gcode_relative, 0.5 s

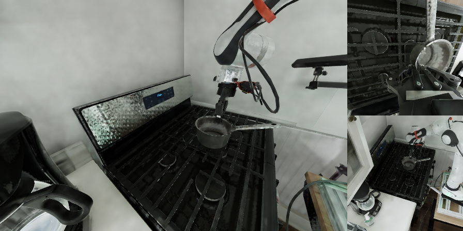R 469 -210 165, 1 27 -96, 1 96 27, 8. Camera 366 275 444, 53 -70 -48, -81 -59 -4

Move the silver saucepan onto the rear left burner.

G91 G1 X0.5 Y1.1 Z0.4 A0.0 B0.0 C0.0 S0.0
